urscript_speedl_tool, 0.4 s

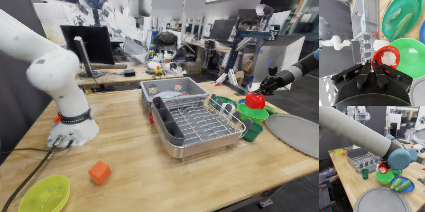R 524 314 612, -83 53 -15, 52 85 9, 6. Camera 500, 1 55 83, 100 -1 0

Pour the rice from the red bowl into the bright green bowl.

speedl(in_tool([0.000, -0.002, -0.020, 0.66, 0.00, -0.01]), a=5)
rq_move(255)
